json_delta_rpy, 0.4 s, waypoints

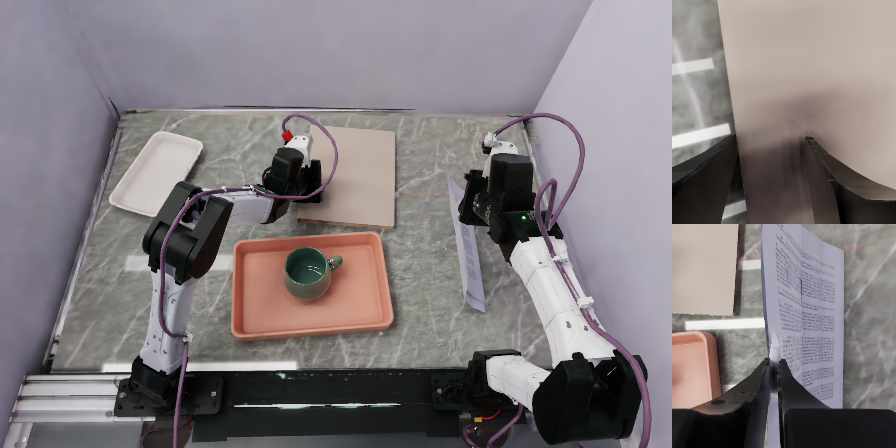R 321 -277 207, 78 5 -63, -3 -99 -12, 8. L 495 39 32, 76 -33 -56, -24 -94 23, 55. Camera -190 6 966, 52 -3 -85, -2 -100 2

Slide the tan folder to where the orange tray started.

{"right": {"position": {"x": 1.5, "y": -9.8, "z": 14.3}, "rotation": {"roll": 0.6, "pitch": -0.1, "yaw": 0.4}, "grip": 0.00}, "left": {"position": {"x": -3.3, "y": -6.2, "z": -1.2}, "grip": 0.63}}
